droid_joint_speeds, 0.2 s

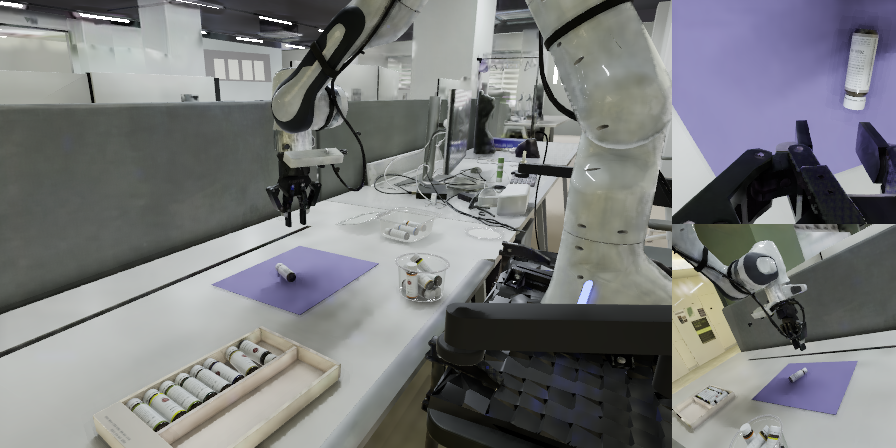R joints -3 30 0 -109 1 139 20, 625 -38 129, -2 0 -100, 43 90 -1, 36. Camera 20 758 417, 50 -82 -28, -85 -52 0

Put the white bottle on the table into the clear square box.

[0.17, -0.02, -0.01, -0.02, -0.01, -0.01, 0.25, 0.59]
